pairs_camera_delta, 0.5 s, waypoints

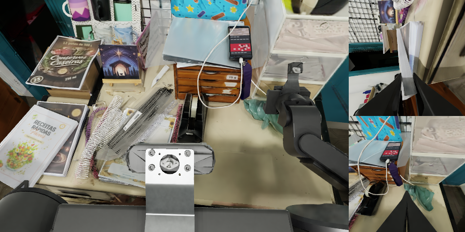R 289 -76 688, 5 -48 88, 100 1 -5, 0. L -496 235 814, 4 -72 69, 3 69 72, 25. Camera 841, -4 -52 -85

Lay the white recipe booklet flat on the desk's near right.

R: position x=+0 y=+0 z=+0 rotation rx=+0.0 ry=+0.0 rz=-0.2 | L: position x=-1 y=-4 z=-10 rotation rx=+8.2 ry=+0.2 rz=-0.3 grip=-25
